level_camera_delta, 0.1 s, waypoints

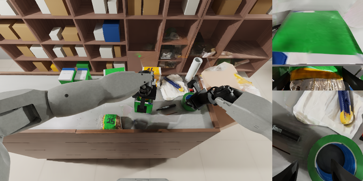R 295 646 372, -32 87 39, 77 0 64, 49. L 43 606 381, 4 96 29, -99 0 16, 67. Base. Camera 727, 0 83 56, 100 0 0

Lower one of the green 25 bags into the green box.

R500500500500501499501 L500493507502500500505 B500500500
